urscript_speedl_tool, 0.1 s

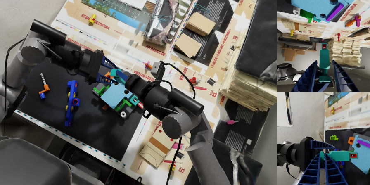R -68 719 224, -67 41 62, 40 90 -17, 10. L -84 753 229, 80 55 -21, 20 8 98, 37. Camera 971, 0 98 22, 100 0 0

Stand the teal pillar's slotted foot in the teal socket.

speedl(in_tool([0.000, 0.000, 0.000, 0.00, 0.00, 0.00]), a=5) # right
rq_move(255) # right
speedl(in_tool([0.002, 0.000, 0.031, 0.00, 0.00, 0.00]), a=5) # left
rq_move(164) # left
